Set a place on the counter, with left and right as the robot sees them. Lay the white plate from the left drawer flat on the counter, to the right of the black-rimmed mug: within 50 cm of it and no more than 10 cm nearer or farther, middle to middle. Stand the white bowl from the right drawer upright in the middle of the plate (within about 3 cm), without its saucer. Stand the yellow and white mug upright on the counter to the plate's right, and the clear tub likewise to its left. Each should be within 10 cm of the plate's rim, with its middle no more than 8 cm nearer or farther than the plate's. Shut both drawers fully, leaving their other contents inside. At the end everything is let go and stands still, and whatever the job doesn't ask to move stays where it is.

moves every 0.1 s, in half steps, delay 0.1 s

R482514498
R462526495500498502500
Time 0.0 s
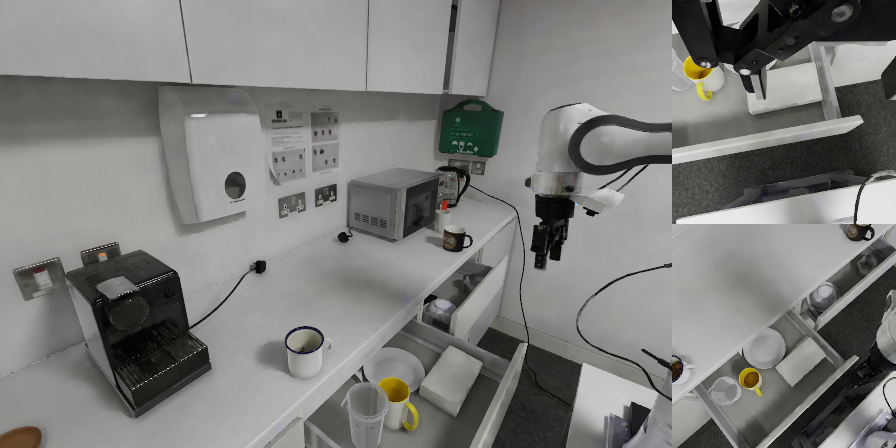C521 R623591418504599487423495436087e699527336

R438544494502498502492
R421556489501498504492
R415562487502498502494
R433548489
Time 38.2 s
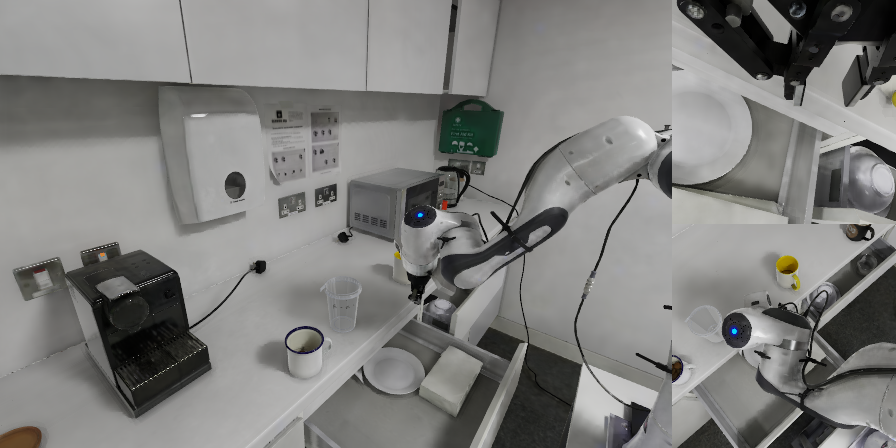C521 R564638460517588544460547421036e644524380

R471522430523488497500
R477518443518492498500
R476522440519492496500
R474524440521492493500
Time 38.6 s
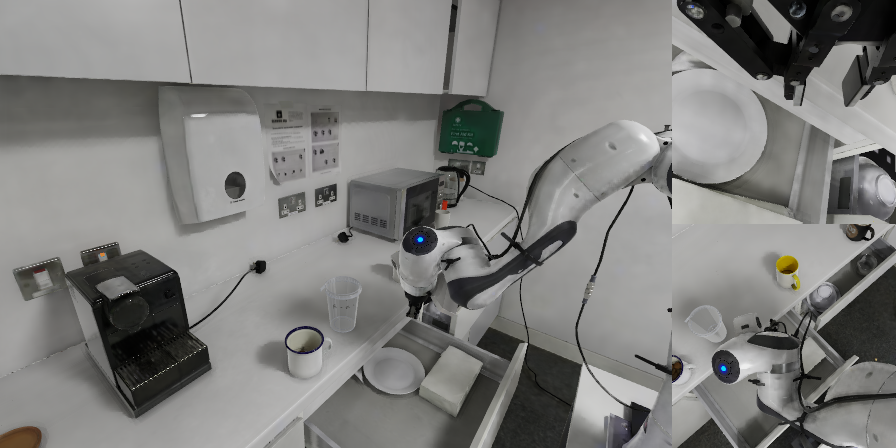C521 R560642451517584552465554424036e642524378

R467530431523490491500
R473524446519492494500
R469526443519492494500
R467526445521490495500
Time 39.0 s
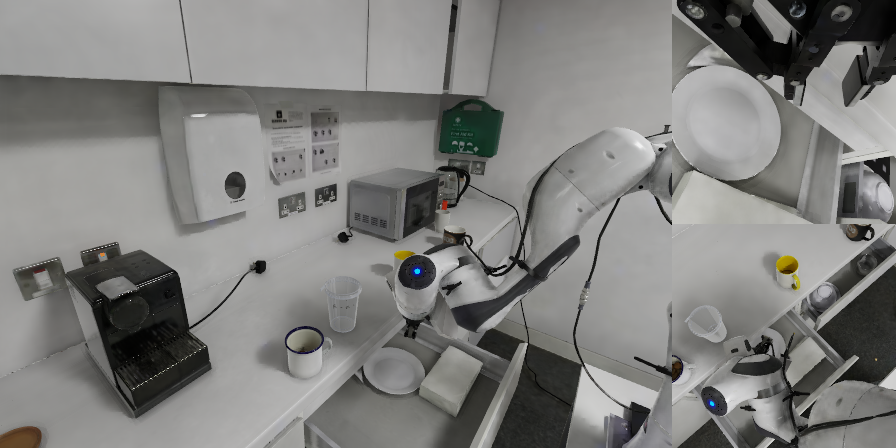C521 R556646441518578560471562427036e638525376

R462530436523490493500
R466522451519492496500
R460530450519492496500
R456536454521490495500
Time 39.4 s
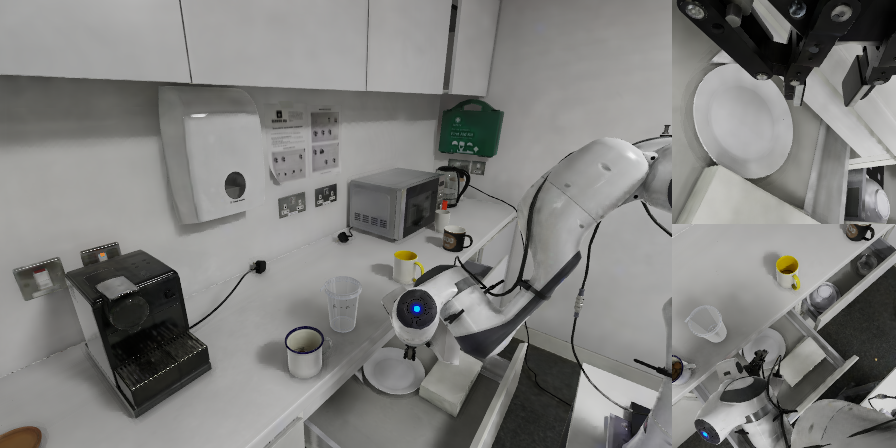C521 R553651431518572567478569431036e632527374

R453546447525490495500
R459538458519492496500
R460554466516492498495
R460564479516492498495
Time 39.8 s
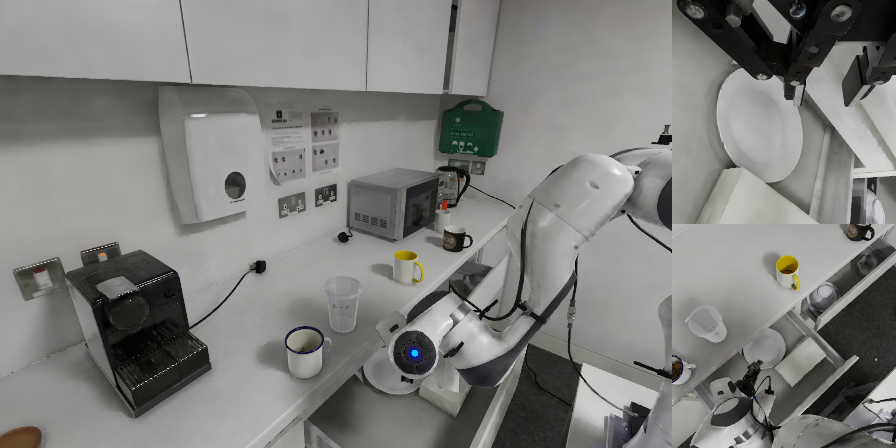C521 R550657424518566573483576437035e625532372

R460576483519492496500
R463590489517494496495
R465598493514494498495
R466596501514494500500
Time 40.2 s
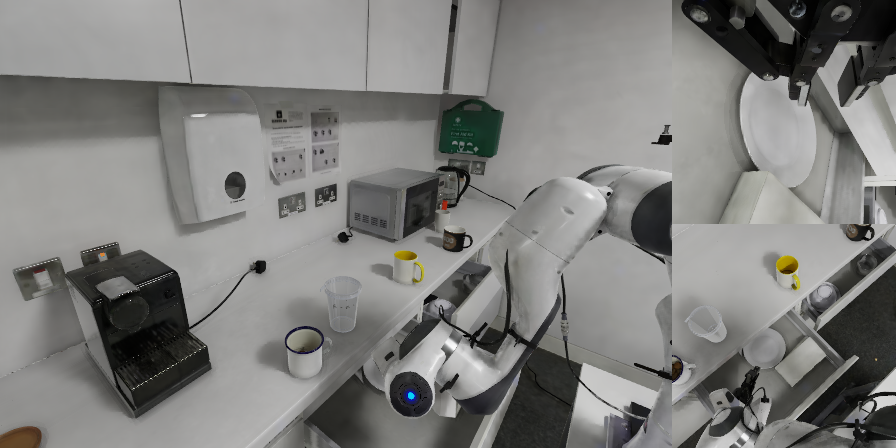C521 R547668421517560578488580441027e616539371

R469572508512496502500
R472560510510496501495
R473548508508496503495
R473542506508496503500
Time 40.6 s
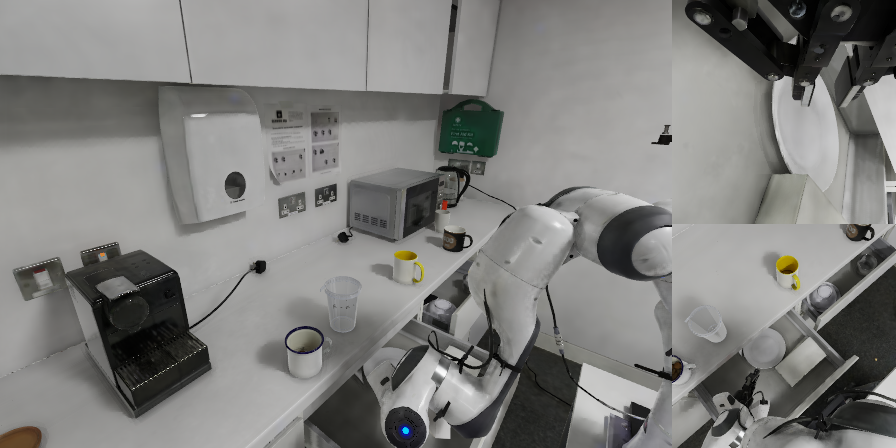C521 R546680421517557581491582444022e608547372

R475538505508496503500
R477532503508496503500
R479528503506496503500
R480522501506496503500
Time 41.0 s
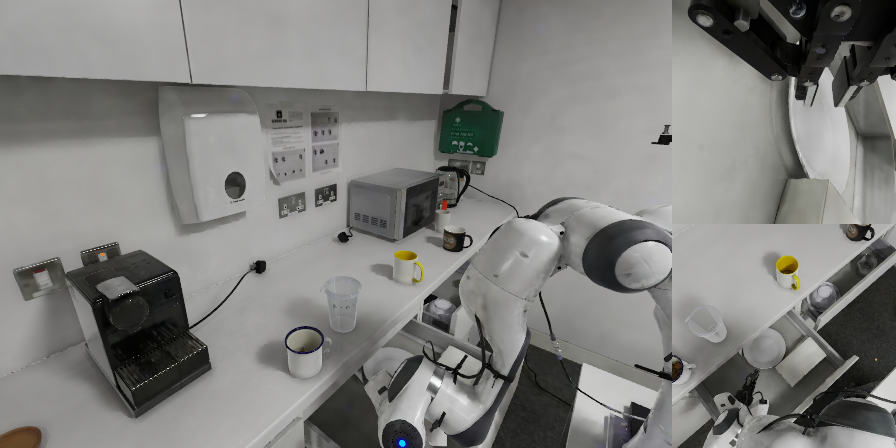C521 R545685422517555582492583445020e604552372

R481520504505496505500
R482520502505496505500
R482520502505496505500
R482514502505496505500
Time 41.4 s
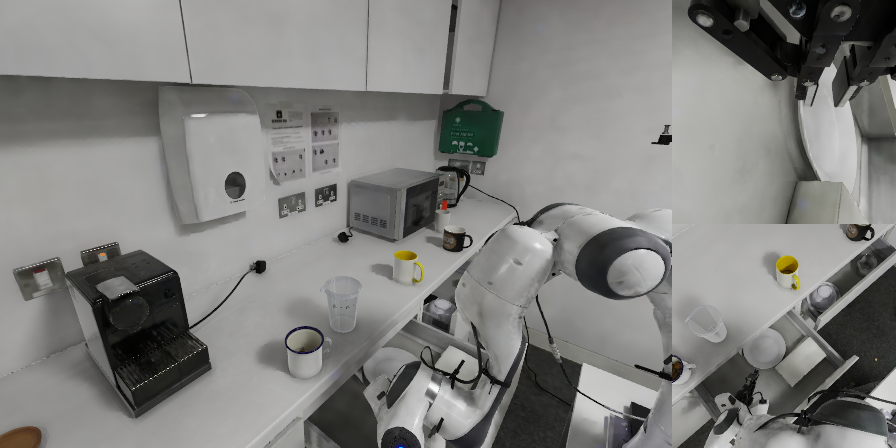C521 R545688422516554582492584446020e603555372

R484510500505498505500
R484504500503498504500
R484502500
R486500500
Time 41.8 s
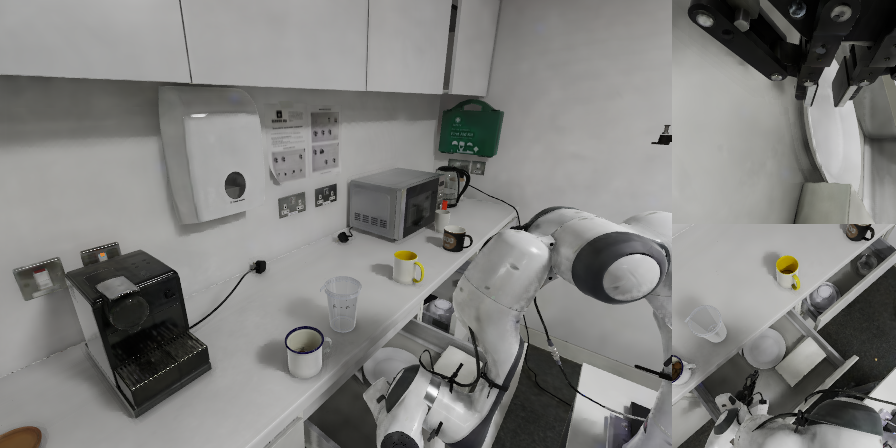C521 R544690422516554583492584447020e602556372

R486500500
R488502500
R492502499
hold
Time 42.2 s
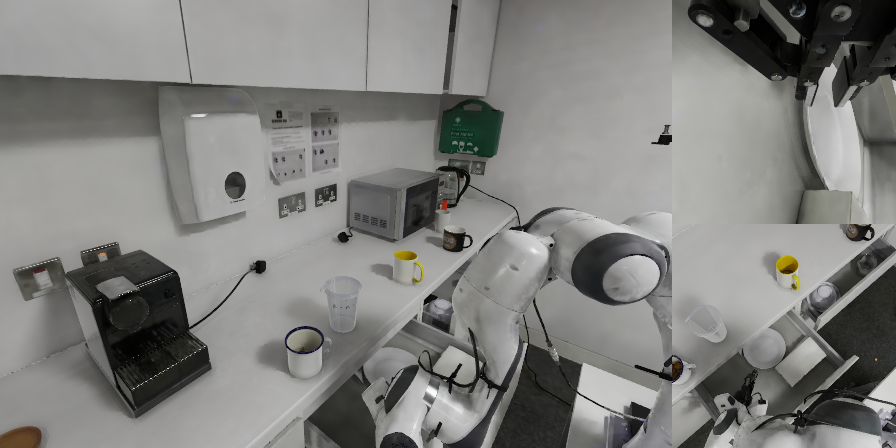C521 R543690422515554583491584447020e602556372

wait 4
R502504502
R503510504
R503512504
R501516506
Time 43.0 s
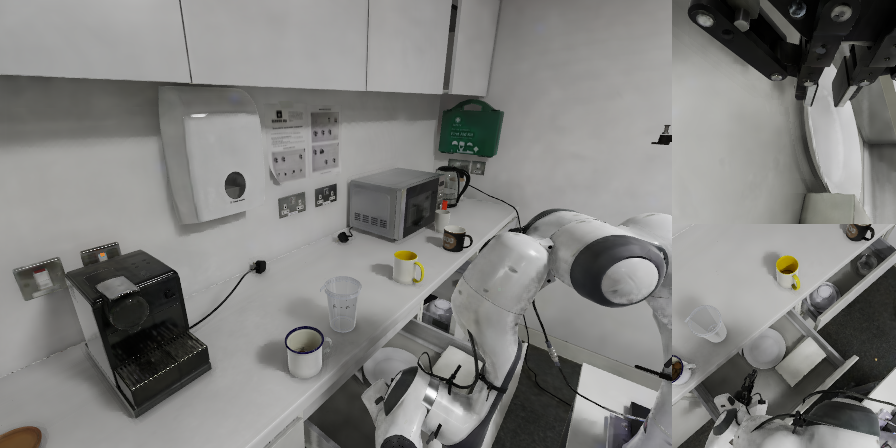C521 R543690422515553584491585448020e601557371

R501520506
R499518504
R499520504
R499520504
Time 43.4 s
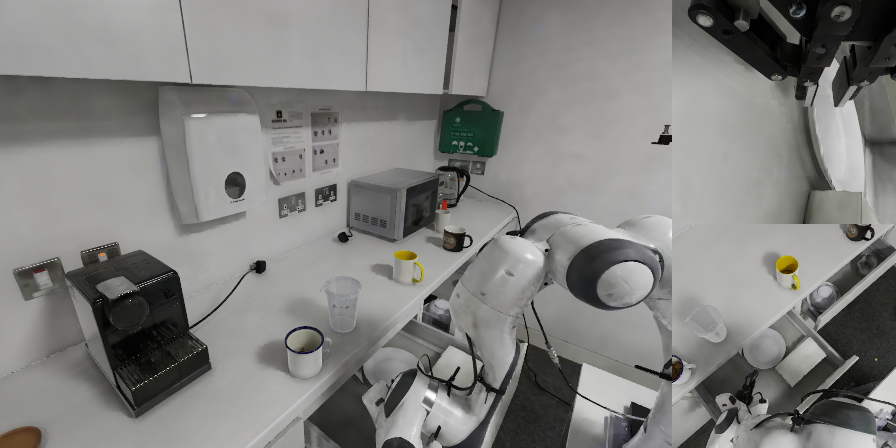C521 R543692423515552584491585448020e600559372

R497518504
R497520504
R497522504
R497522504
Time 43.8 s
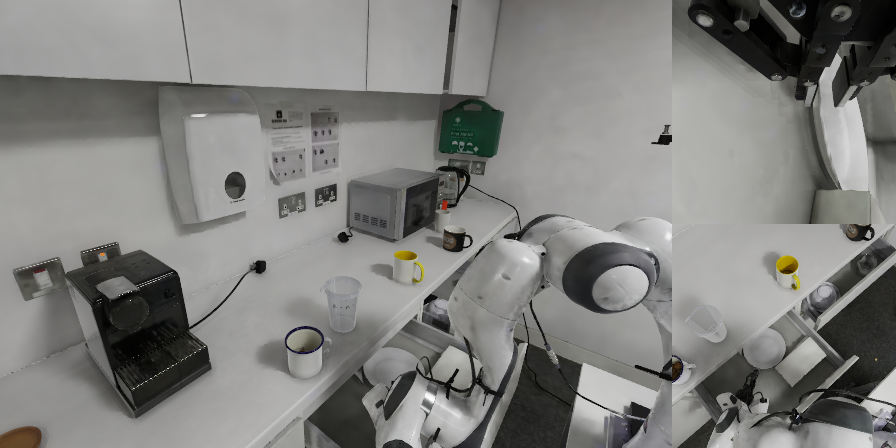C521 R543694424515552584492586449020e600560372

R498524502
R498526500
R496524499
R496526497
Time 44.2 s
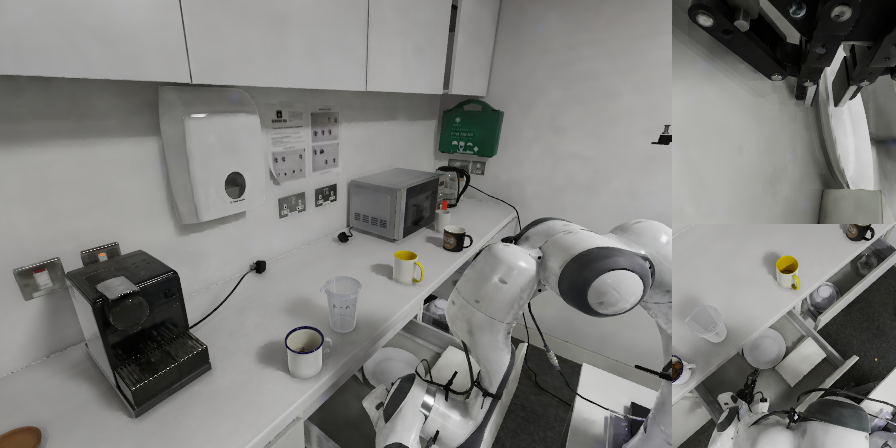C521 R544696425515551584492586449020e599562372

R494526497
R496528497
R498534498
R499540496
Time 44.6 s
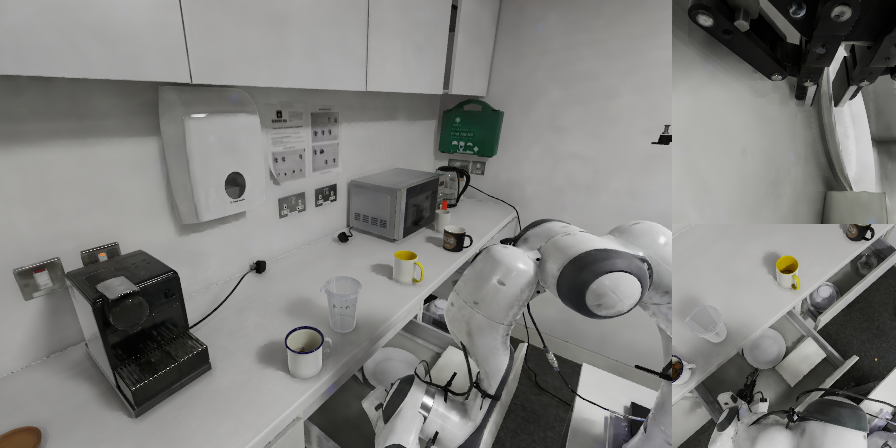C521 R543696425515551585492586450020e598562372

R499542496
R500500500500500500500
hold
hold
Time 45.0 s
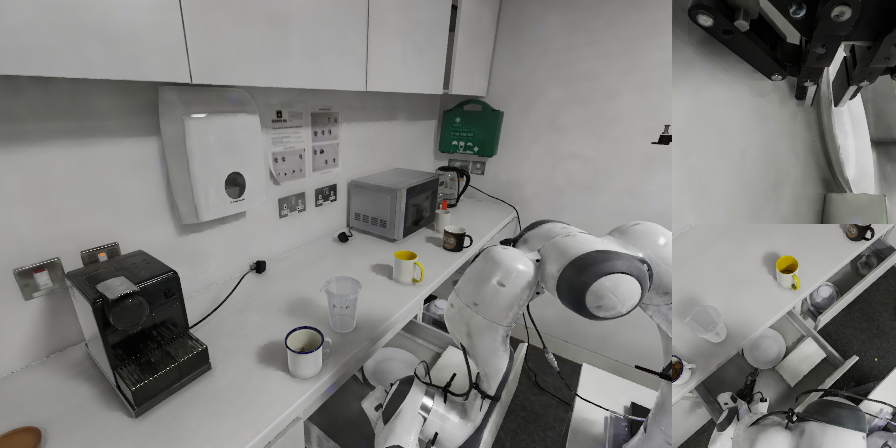C521 R543696425515550585492586450020e598563372

hold
R503500504496500501500
R505498511492500501500
R506498519492500501500
R506500527492500501500
R508498529492498501500
R508500529492498501500
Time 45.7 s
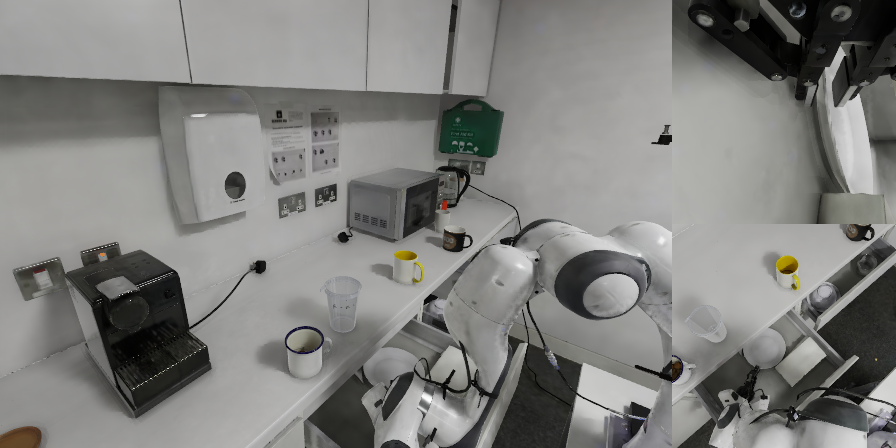C521 R543696428515550585491586450020e598563373

R509500523492498499500
R510500517492498499500
R509500509492498499500
R507500505492498499500
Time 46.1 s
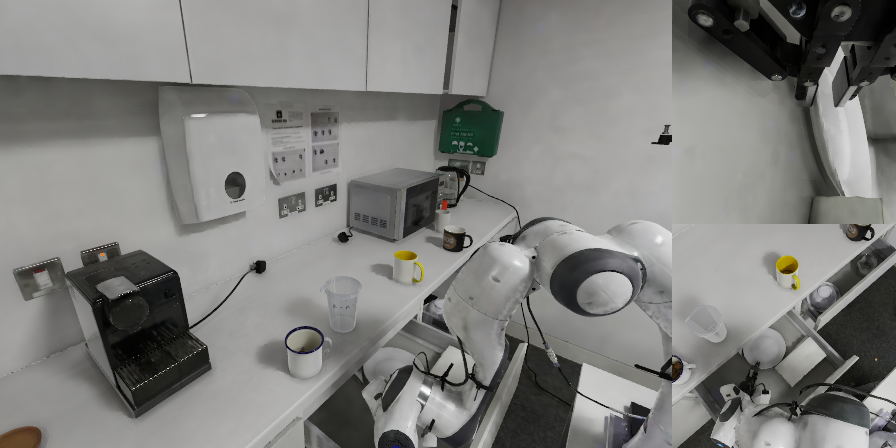C521 R544696432515551585490586450020e598563374

R508500503492498499500
R508500501492498499500
R508500501492498499479
R508500501492498499479
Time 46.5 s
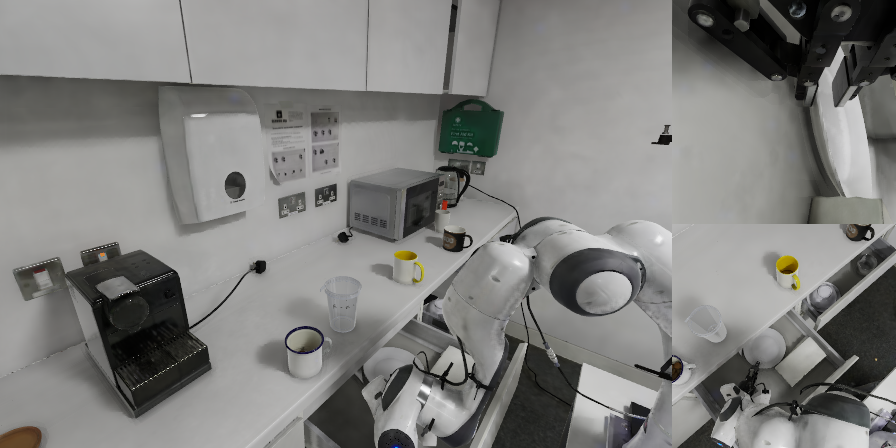C521 R544696433515551585490586450019e599563375

R508498503492498499483
R508496503494498497492
R508494501496498497495
R506494497496498499495
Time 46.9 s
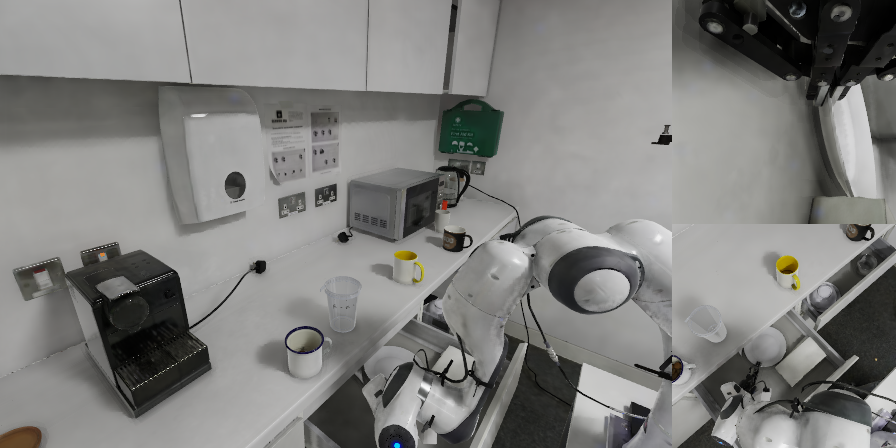C521 R544697433515552584491585449004e599562375

R505496495498498500495
R503496494
R501498494
R499498496
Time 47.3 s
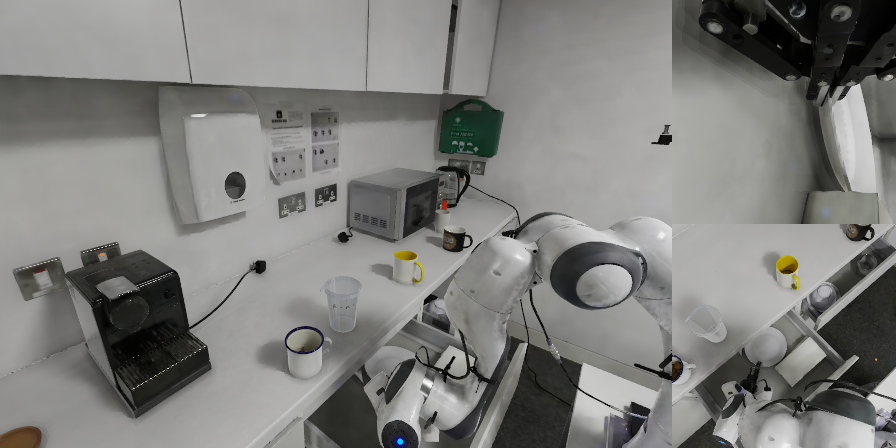C521 R545696433514554583491584447004e600561376

hold
R498492498499500496495
R498482498493498491495
R498464498486498484495
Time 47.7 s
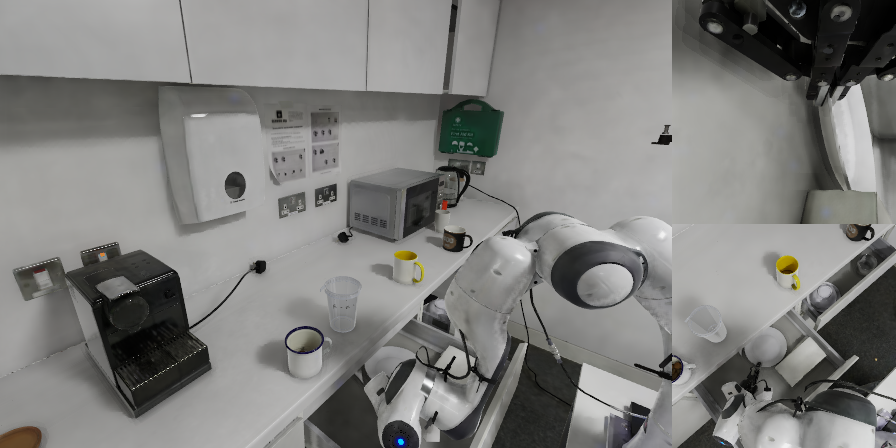C521 R545696433514554583493584447004e600560376

R500448498479498477495
R502436500475498474495
R504432501475498473495
R506442501481498479495
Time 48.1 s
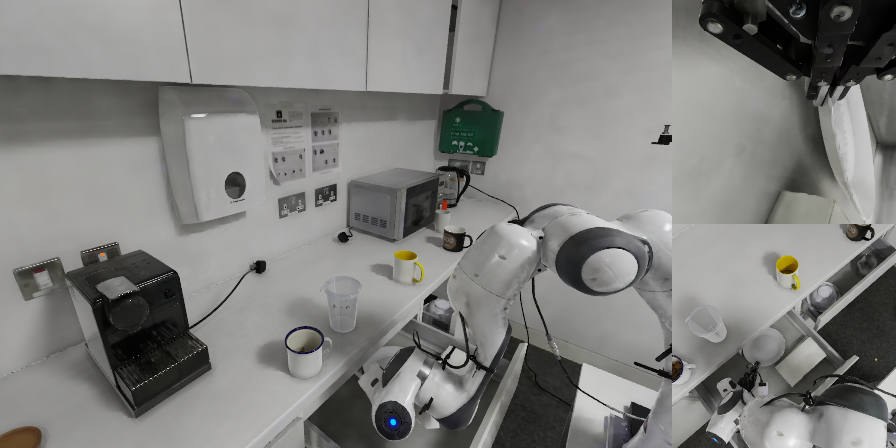C521 R544691432518560578504579439004e603556378

R508456497486500484495
R509476495491502491495
R509488495495502493495
R508496497497504496495
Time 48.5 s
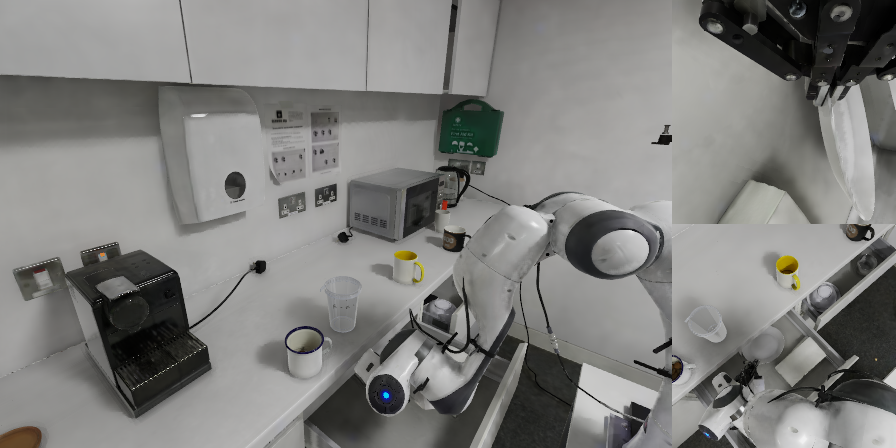C521 R544685433520564574511574434004e607551380

R506496499
R504496499
R502494500
R500494500
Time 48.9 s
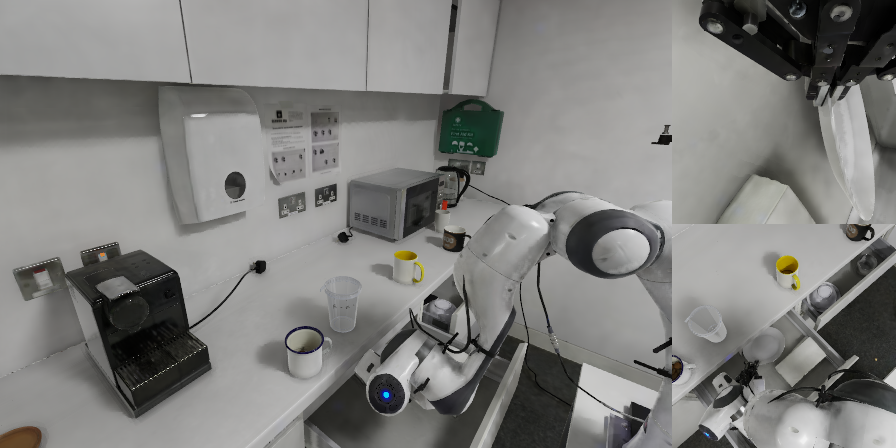C521 R544685432522564574512573433004e607551380

R500492502
R497494504
R497496504
hold
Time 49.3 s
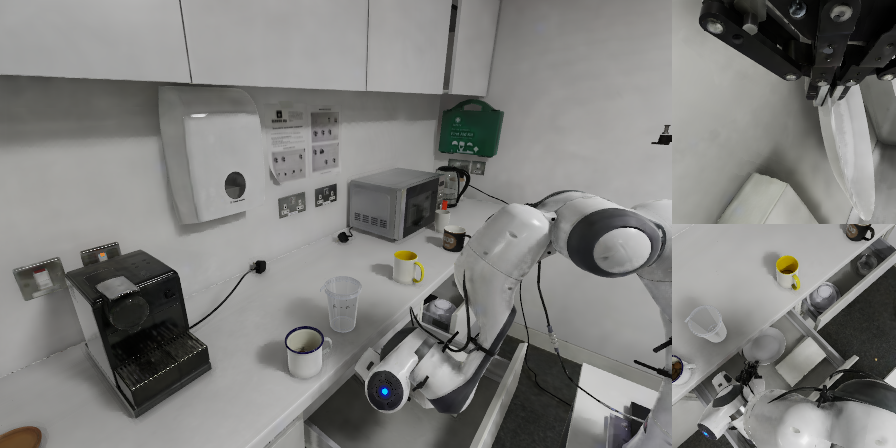C521 R545684432522565573511572432004e607550380

hold
hold
hold
hold
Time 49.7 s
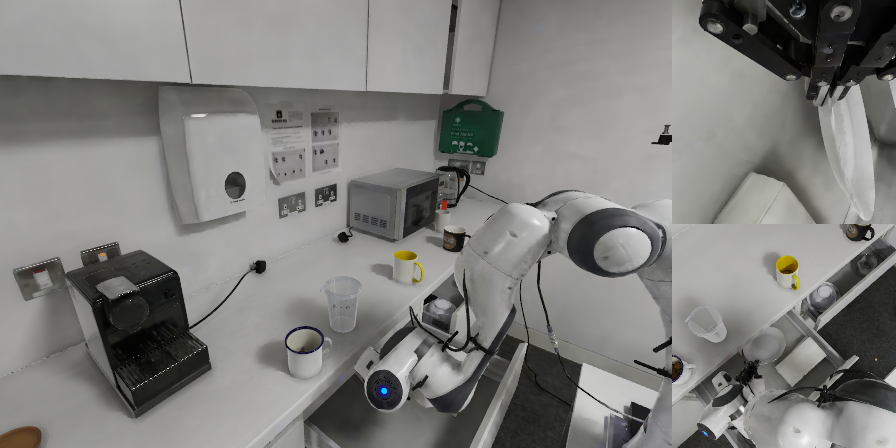C521 R545684432523564573511573432004e607550380

hold
R498504498
R498504498
R510496485
R524488475
R542478455
R560464441500500498495
R566456440
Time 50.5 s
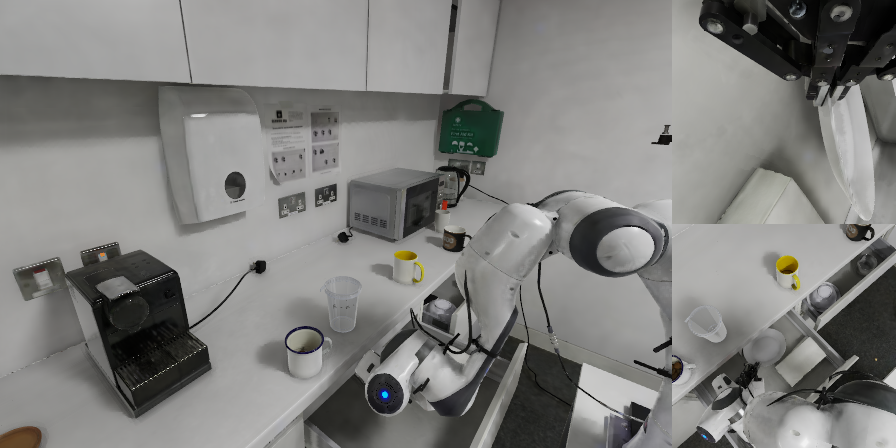C521 R546684429524564573512572432004e608549379

R573446437500500502495
R579442438
R576446444
R587434441
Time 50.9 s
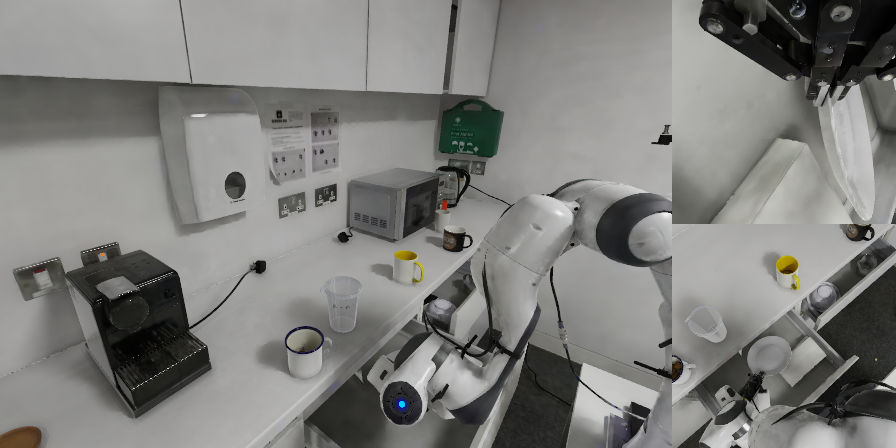C521 R553679420525565572514571431004e613543375

R593422438501498506495
R588388457506494513495
R582360479512488520495
R572336504517486526495
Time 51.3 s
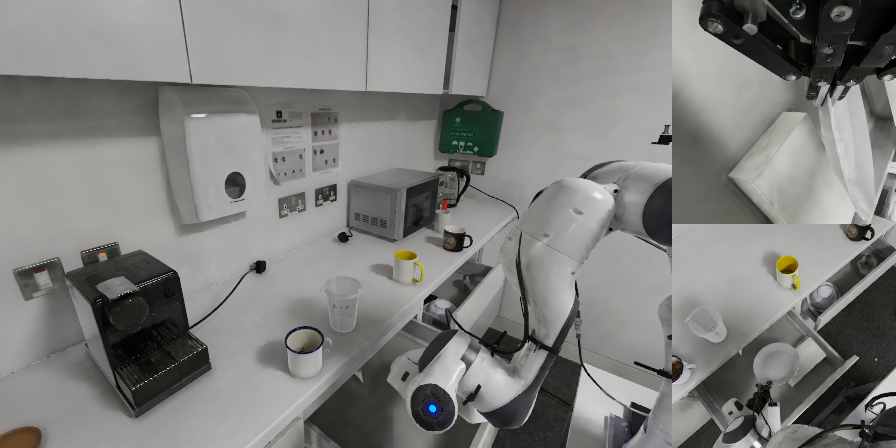C521 R562670412523565573514572432004e622534371

R557370512513488522495
R552368519515484524495
R538370535517478526495
R528362550516472528495
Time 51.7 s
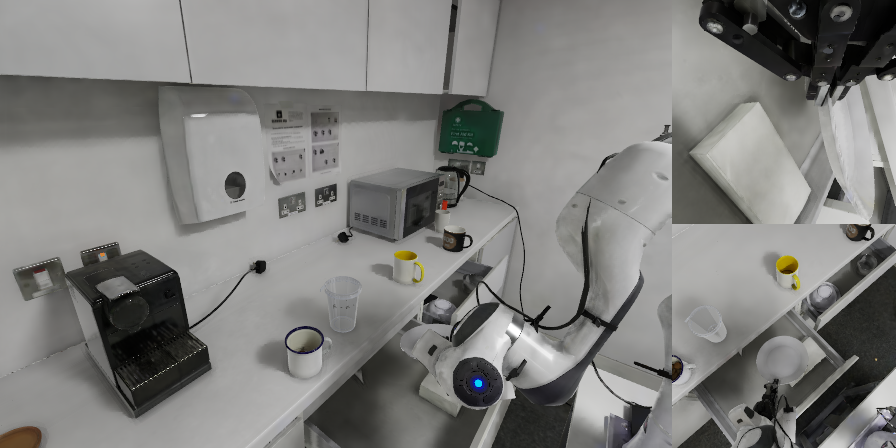C521 R569650413514561578510577437004e641523366

R505390567513470526495
R490422577507470521495
R477454584504470515495
R480480560503478510495
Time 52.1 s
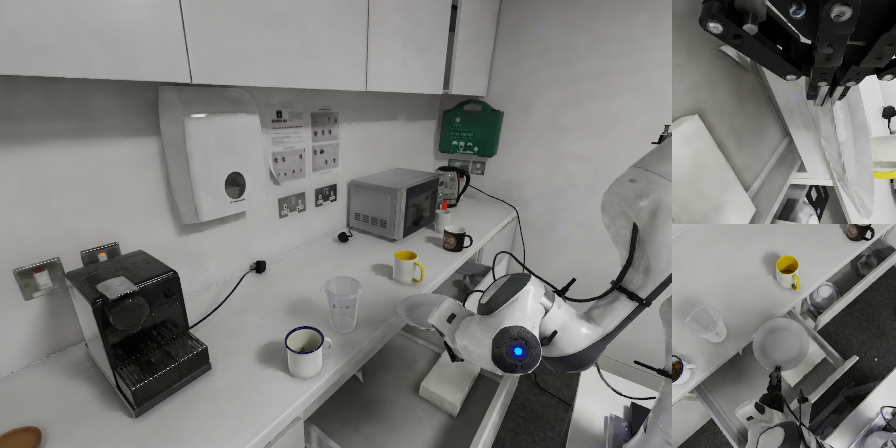C521 R568634423498555583508583445004e657518364

R470496559501478506495
R458504557499476506495
R445508567499474506495
R452510558499480506495
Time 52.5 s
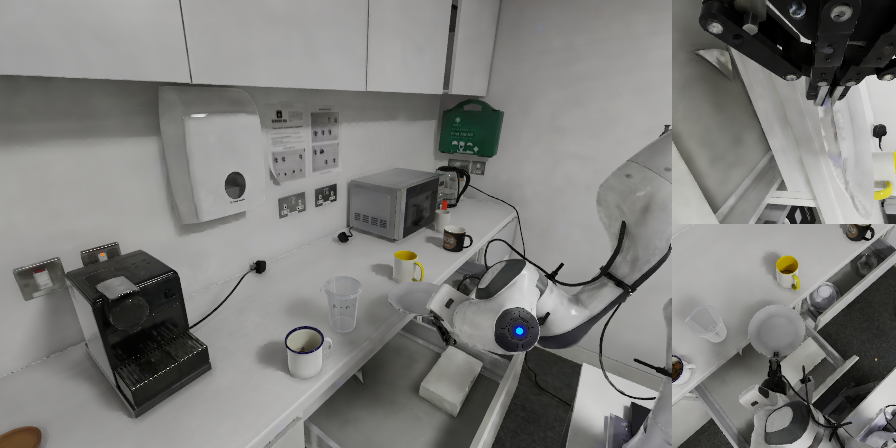C521 R565632433489554584511584448004e659518365

R445514563499480506495
R437516564499480506495
R430516573499478506495
R441516561497482506495
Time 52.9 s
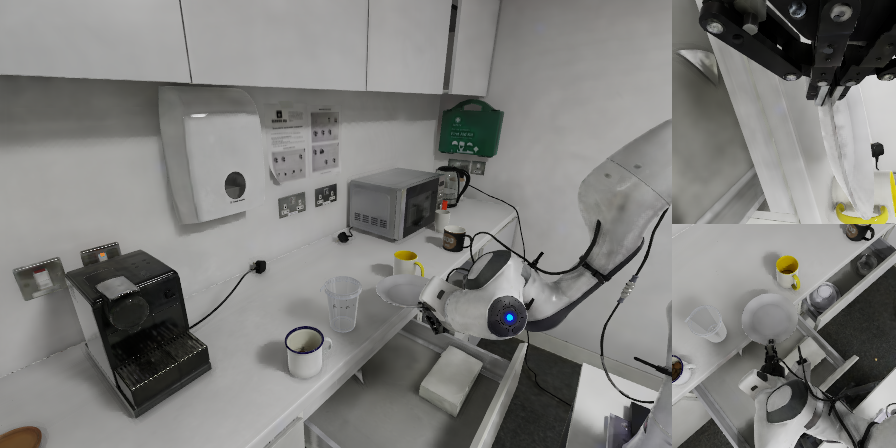C521 R559632443482552584515585450004e655519369

R439518563497480506495
R437520564497478506495
R432520572497476508495
R444520559495482505495
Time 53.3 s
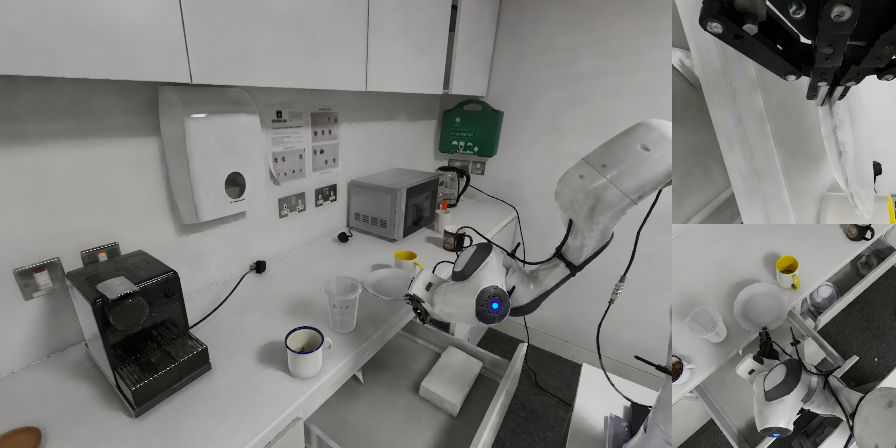C521 R551632453475550582519586453004e649521374

R455540547495486505495
R462552531495486505495
R467560522495486505495
R471560518494488503495
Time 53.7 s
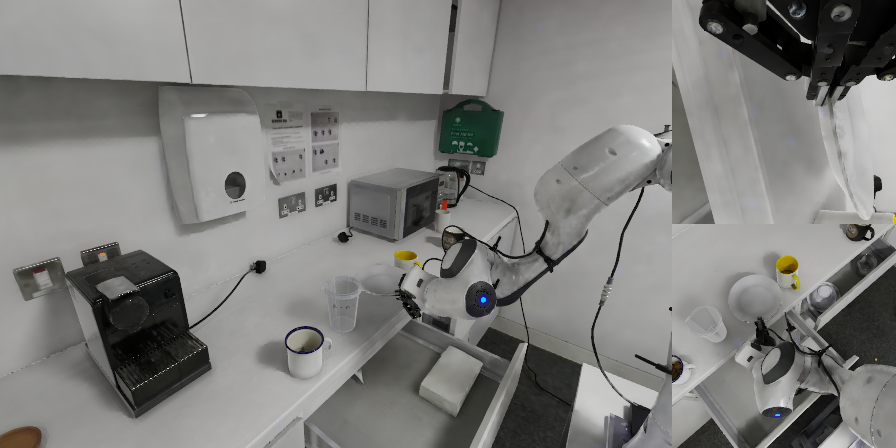C521 R546635460470549582520587455004e643523378

R476554517494490503495
R480544513494492503495
R485536508494492503495
R490532503494494503495
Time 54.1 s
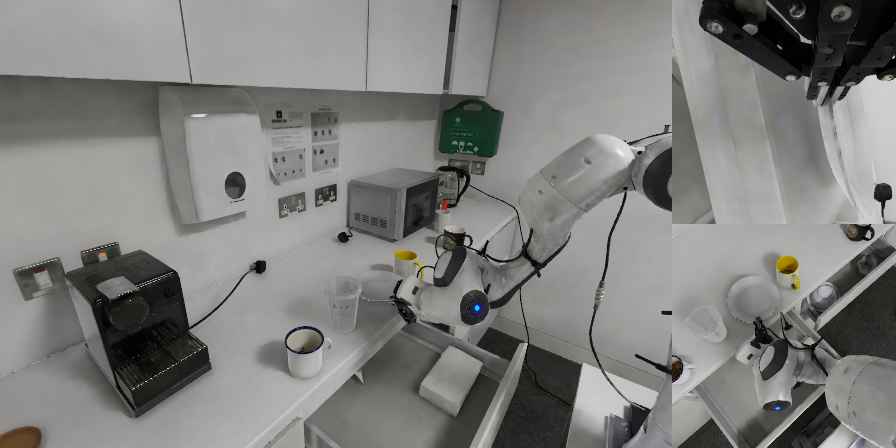C521 R544641463468549581521587456004e638526382

R492532499494494503495
R494532497494494503495
R496532497494494503495
R496526497494496503495
